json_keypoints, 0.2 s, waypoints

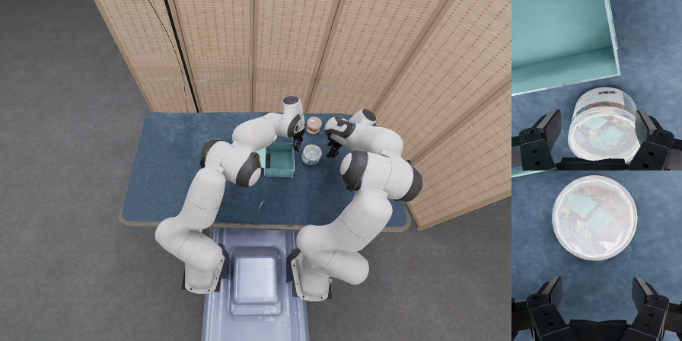R 579 -353 118, 6 24 -97, 98 -21 1, 65. L 601 -194 117, -7 -28 -96, 98 -21 -1, 65. Camera -144 12 1230, 46 2 -89, 6 -100 1
{"right": {"points": [571.5, -381.6, 233.8, 537.0, -343.8, 117.2, 620.4, -361.3, 118.0]}, "left": {"points": [608.8, -160.6, 232.4, 642.5, -203.1, 117.2, 559.4, -185.2, 117.7]}}

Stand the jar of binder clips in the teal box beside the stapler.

{"right": {"points": [569.5, -381.7, 233.8, 535.1, -343.9, 117.2, 618.4, -361.4, 118.0]}, "left": {"points": [613.3, -167.5, 231.4, 648.9, -206.2, 115.4, 565.5, -189.4, 115.5]}}
